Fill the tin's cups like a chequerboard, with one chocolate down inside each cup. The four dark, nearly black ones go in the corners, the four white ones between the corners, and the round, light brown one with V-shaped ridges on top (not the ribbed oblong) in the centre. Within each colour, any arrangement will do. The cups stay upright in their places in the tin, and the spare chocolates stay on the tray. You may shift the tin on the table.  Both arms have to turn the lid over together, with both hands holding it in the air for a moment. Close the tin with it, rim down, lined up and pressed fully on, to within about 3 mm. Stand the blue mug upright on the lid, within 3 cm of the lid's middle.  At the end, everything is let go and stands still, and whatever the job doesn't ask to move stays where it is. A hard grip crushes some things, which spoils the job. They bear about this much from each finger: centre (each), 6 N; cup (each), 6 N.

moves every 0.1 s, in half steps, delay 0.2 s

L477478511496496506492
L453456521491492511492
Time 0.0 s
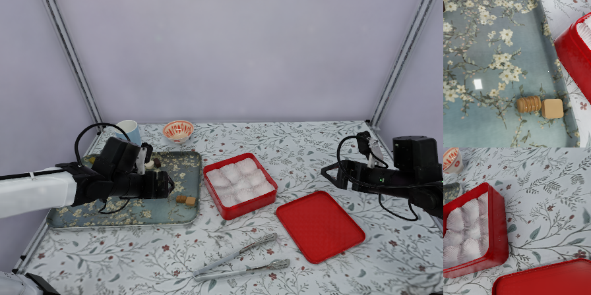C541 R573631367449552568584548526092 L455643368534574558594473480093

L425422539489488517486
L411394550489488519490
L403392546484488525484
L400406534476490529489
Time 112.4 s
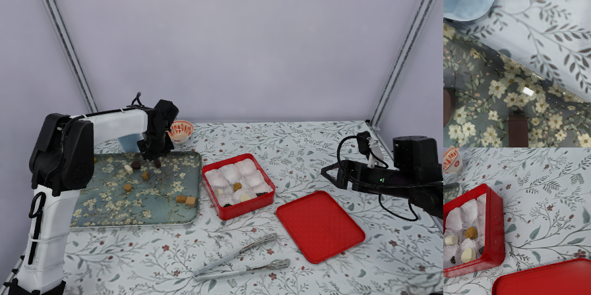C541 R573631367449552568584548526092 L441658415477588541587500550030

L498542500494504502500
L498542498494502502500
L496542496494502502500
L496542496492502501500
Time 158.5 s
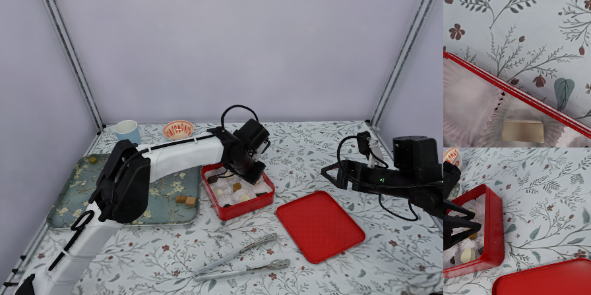C541 R573631367449552568584548526092 L522655390532585542577502436040

L348434554511488487500
L346436554513490487500
L350434550515492487500
L359432547515494487500
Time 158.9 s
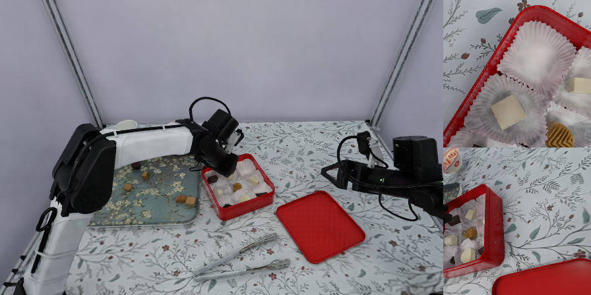C541 R573631367449552568584548526092 L504652393530585542580501440040

L359434545517496487500
L355440543515496489504
L351446540515496491500
L351448540513496491500
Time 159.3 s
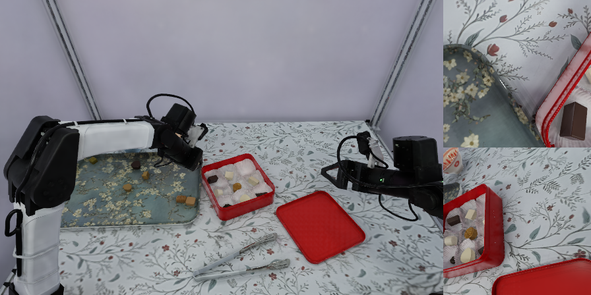C541 R573631367449552568584548526092 L475650399528585544585500447041

L351452538512498493500
L351454535512498493500
L352456533512500495500
L368462528512500495500
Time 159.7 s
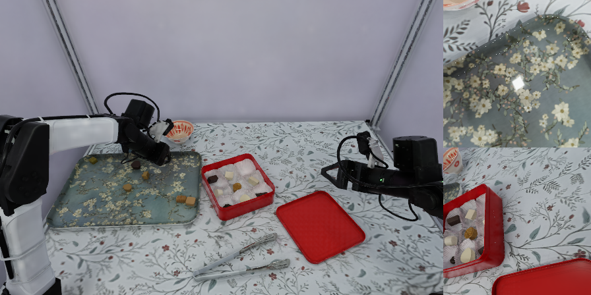C541 R573631367449552568584548526092 L449650405526585546588499452044

L384468523512502497500
L423484513510504497500
L453500507508506497500
L482514503506506496500
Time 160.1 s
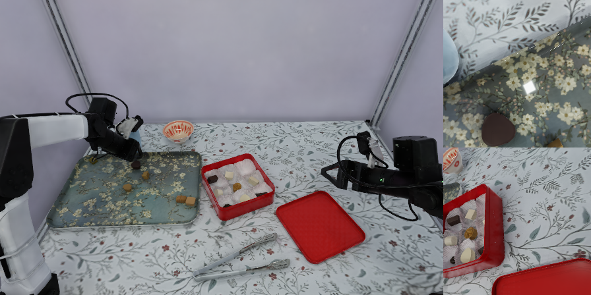C541 R573631367449552568584548526092 L426649410524584549590499456044

L496524504506506496500
L500518506506504496500
L497508508506502496500
L497494510506500496500
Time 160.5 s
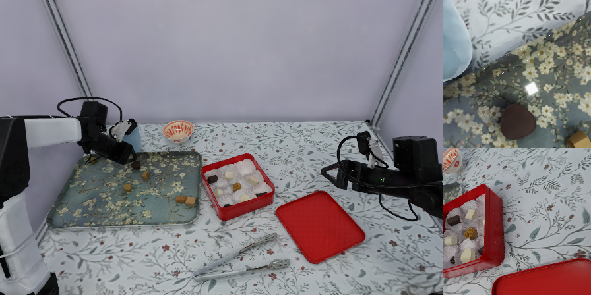C541 R573631367449552568584548526092 L422653409525584549589499454044

L497486512506500496500
L495488508506500496500
L495488508
L496488506
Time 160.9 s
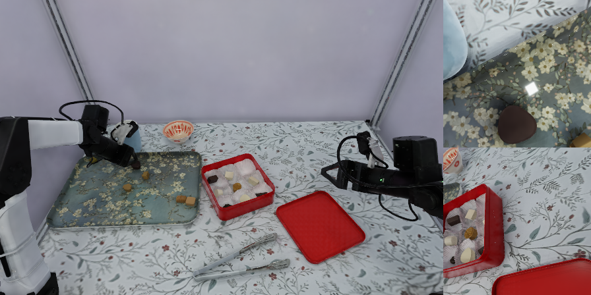C541 R573631367449552568584548526092 L422655410526583549589500453044

L498492504
L500494500
L502494498
L500496498
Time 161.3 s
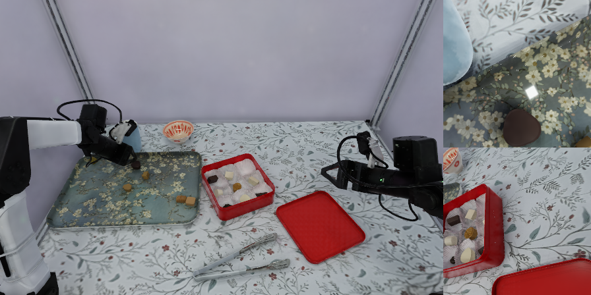C541 R573631367449552568584548526092 L421654411527582550589499454044

L500494500
L500492500
L500492500
L500492500
L500494500
L500494500
L500494500
L500494500
L500494500
L500496500
hold
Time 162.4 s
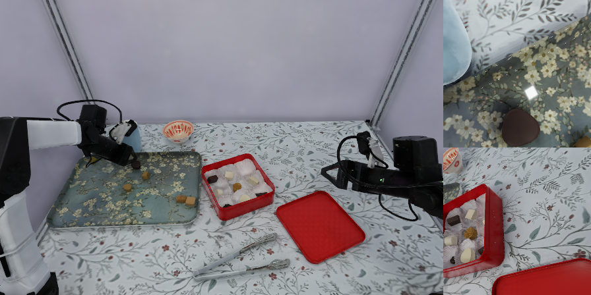C541 R573631367449552568584548526092 L422654410527582550589499453044

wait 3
L503518508
L509534515
L509536517
L509548517
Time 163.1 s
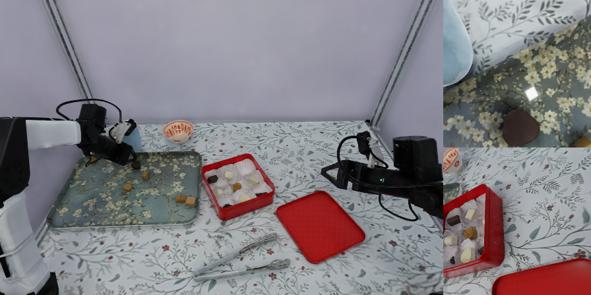C541 R573631367449552568584548526092 L422653411527581551589500453044

L507560514494498502500
L505554510494498502500
L506554506494498502500
L506548504
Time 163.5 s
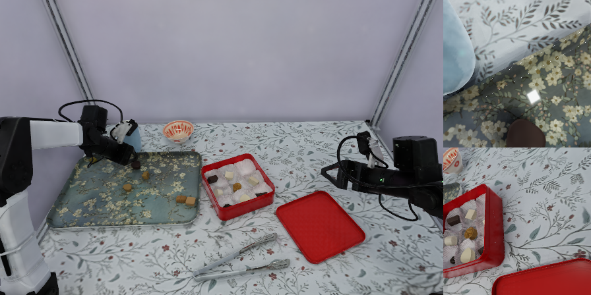C541 R573631367449552568584548526092 L422655413527581552589500453044

L506552502
L506552500494498502500
L506554500494498502500
L504552500494498502500
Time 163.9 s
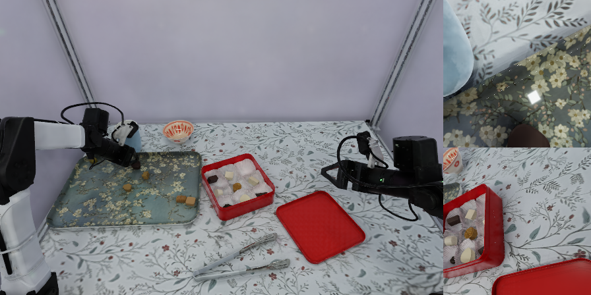C541 R573631367449552568584548526092 L422658413527580553589500453044

L504552500494498502500
L504552498494498502500
L504546498494498502500
L504542498494498502500
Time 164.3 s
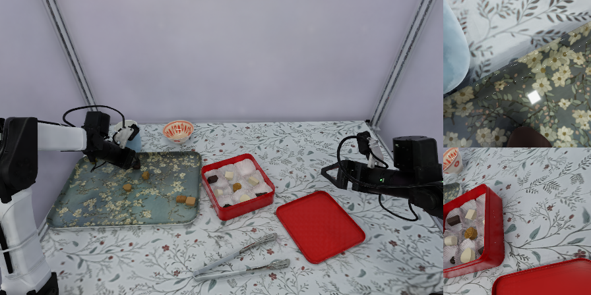C541 R573631367449552568584548526092 L422660413527580553589500453044

L506536500494498502500
L504536500494498502500
L504538498492498501495
L504538498492498501495
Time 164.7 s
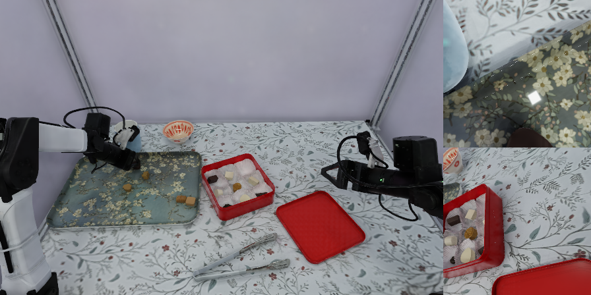C541 R573631367449552568584548526092 L422661413527580553589501453044

L504534498492498501495
L500526498494498504495
L496526496494496504495
L492524495494496504495
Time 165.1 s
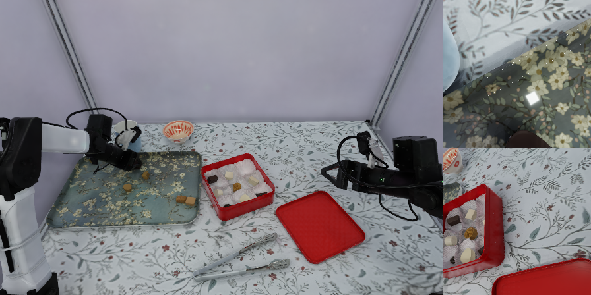C541 R573631367449552568584548526092 L423663414529580553588499452038

L488524495494496504495
L486524495492496503495
L488522493492496503495
L486520493492496505495
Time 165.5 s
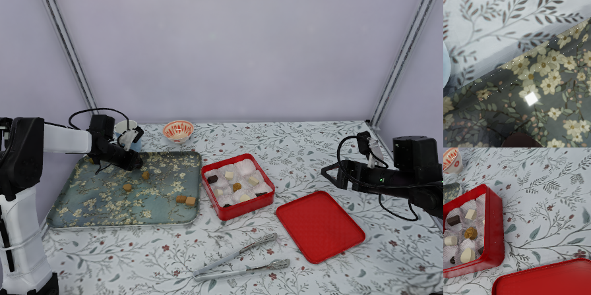C541 R573631367449552568584548526092 L425663414530580553587499452031

L486522493492496505495
L487522491492496505495
L487522491492496505495
L487522491492496505495
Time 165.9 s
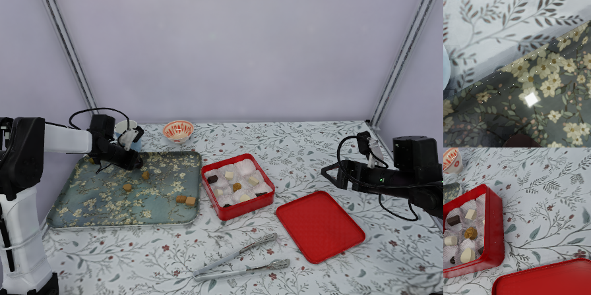C541 R573631367449552568584548526092 L425663414530579553587499452028

L487524489492496505508
L487524489492496505500
L487524489492496505500
L487524489492496505500
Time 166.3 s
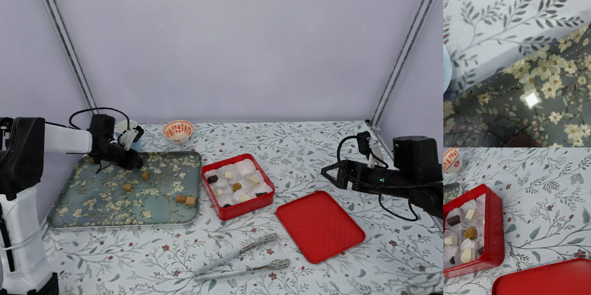C541 R573631367449552568584548526092 L425663415530579553588499452026

L487524489492496505500
L487524489492496505500
L487524489492496505500
L487524489492496505500
L487524489492496505500
L487514489492496505504
L487504489492496505500
L487494489492496505506
L485484487490496505500
L483474481490496505514
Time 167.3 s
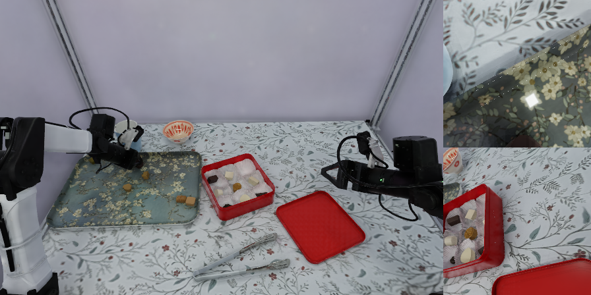C541 R573631367449552568584548526092 L425662415530579553588499452024

L481464477490496503514
L482452475492498503529
L481436479496498502519
L485428491504498500512
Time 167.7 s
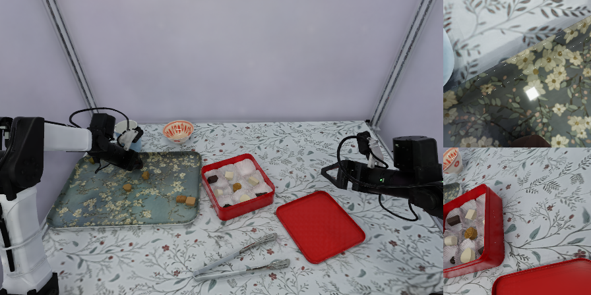C541 R573631367449552568584548526092 L424664413527583549588499453040

L490420505512500499500
L495422514514502497500
L497430514514502497500
L497432514514502497500
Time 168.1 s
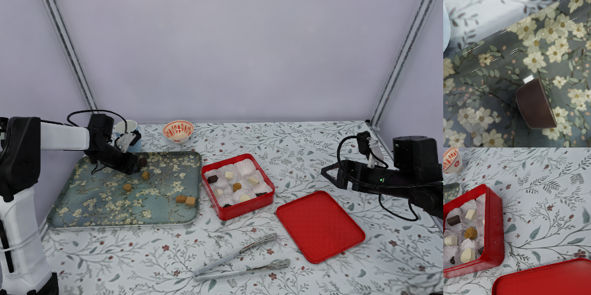C541 R573631367449552568584548526092 L422664409525586545589498455056

L499432516514502497500
L499436516514502497500
L503450514512502497500
L506478504506504496500
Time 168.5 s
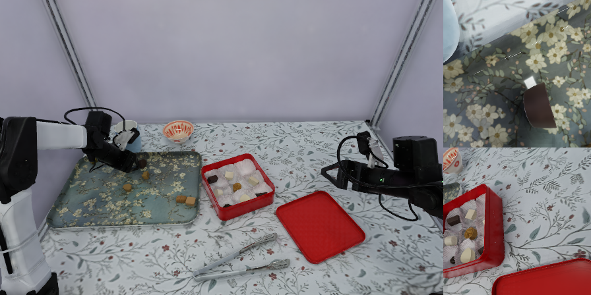C541 R573631367449552568584548526092 L421660410524585547590499455056

L506502496
L504512496
L502512496
L502512496
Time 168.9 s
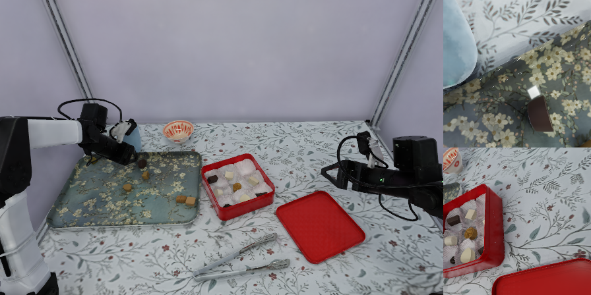C541 R573631367449552568584548526092 L421653411526582551589500455056

L500512496
L500512496
L500512496
L500512496
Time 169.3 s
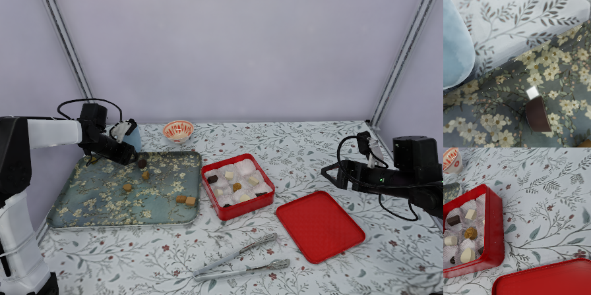C541 R573631367449552568584548526092 L421653411527582551589500454056

L500512496
L500512496
L500512496
L500512498
L500512498
L500510498
L500504498
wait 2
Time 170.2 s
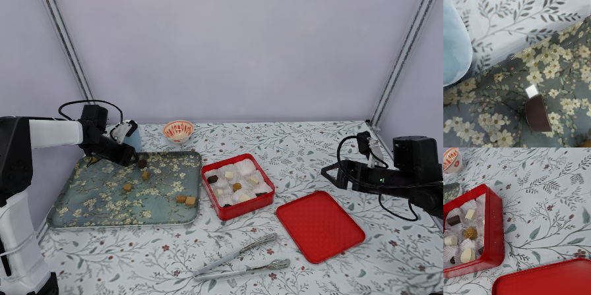C541 R573631367449552568584548526092 L421655411527583550589499454056

hold
L508494501497520514500
L514490501494540528500
L522484503491560542500
L524476508493572552500
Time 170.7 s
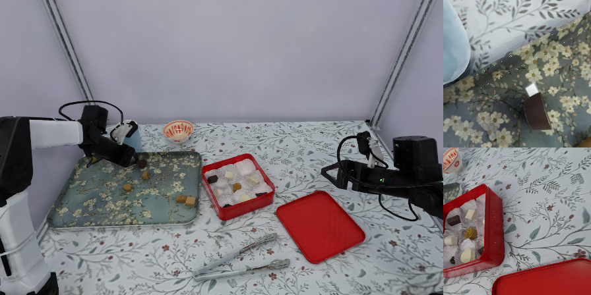C541 R573631367449552568584548526092 L421656411527584548587500451056

L528478500490580555500
L525488492486582559500
L515500487484582561500
L507506486482582563500
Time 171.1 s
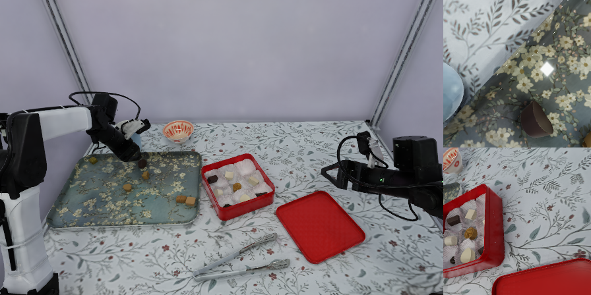C541 R573631367449552568584548526092 L425652414523589539566515426056

L503510486482584563496
L501510490482584563500
L497508492484580561495
L495506492484574557500
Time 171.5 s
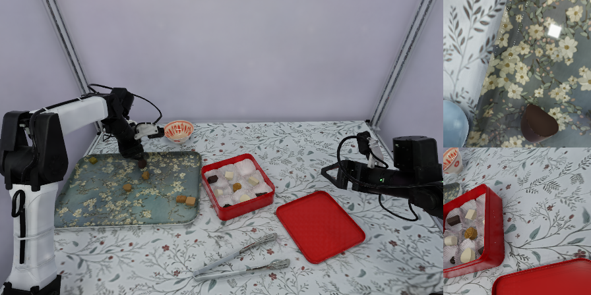C541 R573631367449552568584548526092 L429654416511596527528523407054

L493502490487560547500
L491498491489550539500
L489494489492532528500
L491490491495520520500
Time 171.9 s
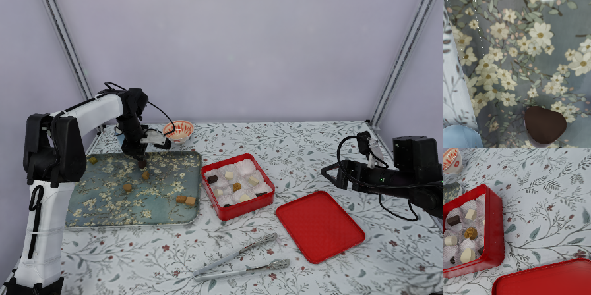C541 R573631367449552568584548526092 L430656417497598520491520402050

L494488494497510514500
L498486496497506510500
L500488498499504508500
L500488496499504508500
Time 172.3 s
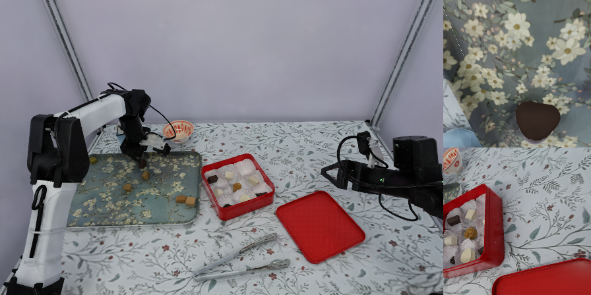C541 R573631367449552568584548526092 L429657416493598518480517403050

L500492496498504506500
L500492496
L498494500
hold
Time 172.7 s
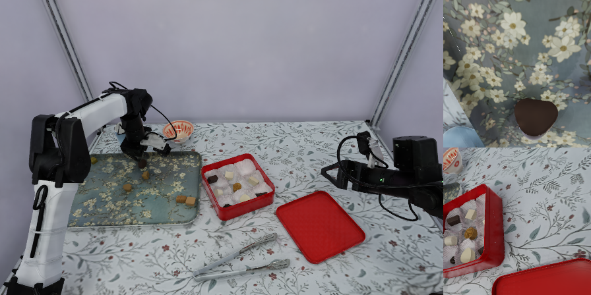C541 R573631367449552568584548526092 L429656416490598518478516404050

hold
hold
hold
hold
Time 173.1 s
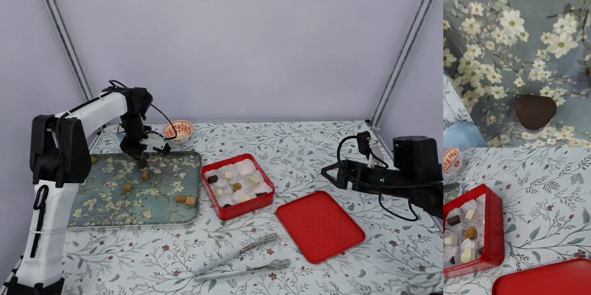C541 R573631367449552568584548526092 L429655416490598518477515404050

L500516500
L502530500496500500500
L500540498494500502500
L500548496492500501500
L500536498
L500526498496500500500
L502522498
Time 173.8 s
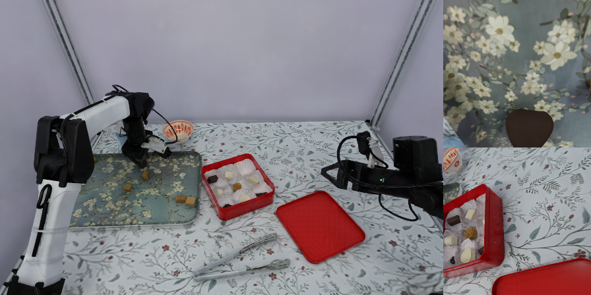C541 R573631367449552568584548526092 L429660415489598514477511403050

L500526498496500500500
L500524498
L500526496
L500522498498500500500
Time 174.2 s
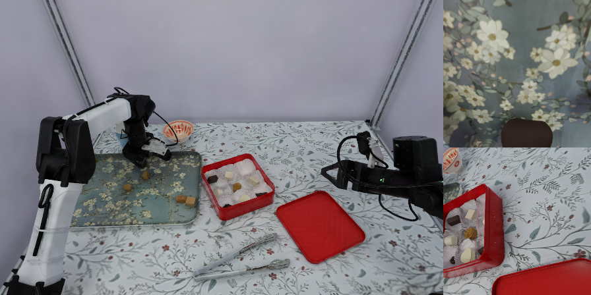C541 R573631367449552568584548526092 L429662415488599512477509403050

L500522498498500500500
L500524496
L500522496
L500518496
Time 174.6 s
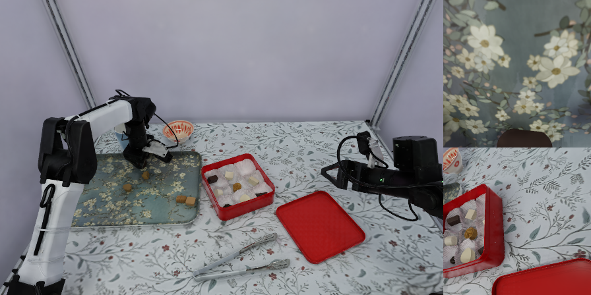C541 R573631367449552568584548526092 L429664414488599511477508403050

L500514496
L500514496
L500514496
L500510498
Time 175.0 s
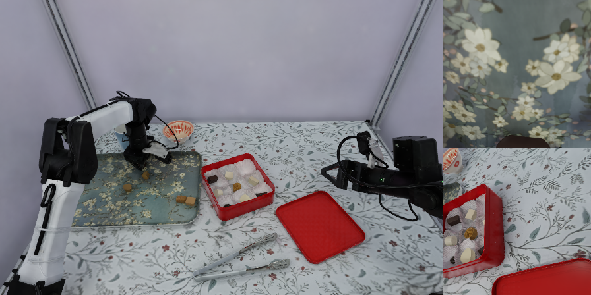C541 R573631367449552568584548526092 L429665414488599510477508403050

L502502502500500500479
L502500502500498500479
L500500502500498500487
hold
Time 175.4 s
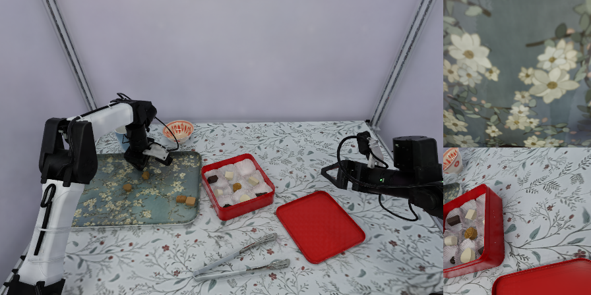C541 R573631367449552568584548526092 L428667414488599510477507403038

hold
hold
L502498502500500500507
hold
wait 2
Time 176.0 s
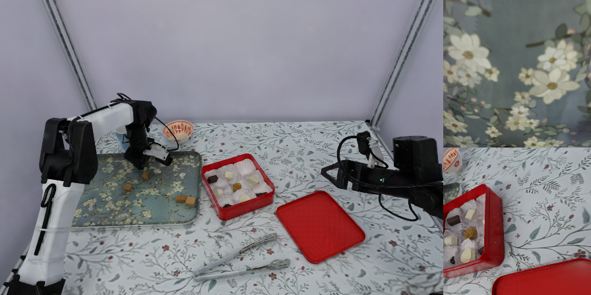C541 R573631367449552568584548526092 L428667414488599509477506403033

hold
hold
L504468500
L508436499
L516404495500498498500
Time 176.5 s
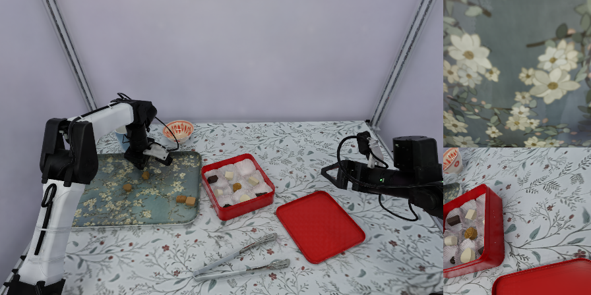C541 R573631367449552568584548526092 L428667414488599509477506403033

L523386485500496496500
L552404471497488486500
L575430457495482478500
L613464451494472462500
